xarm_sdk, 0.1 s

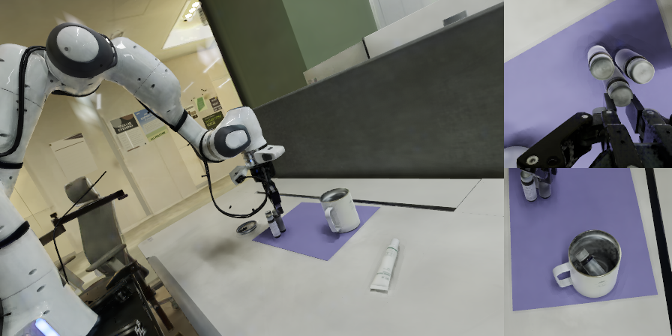R 618 38 78, -1 0 -100, 42 91 0, 19. Camera 180 -693 407, 48 86 -19, 77 -51 -39
arm.set_servo_cartesian([617.6, 38.1, 77.9, -180.0, -0.4, 155.0])
arm.set_gripper_position(183)

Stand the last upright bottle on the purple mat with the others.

arm.set_servo_cartesian([620.1, 36.1, 78.0, -179.8, -0.3, 154.9])
arm.set_gripper_position(0)
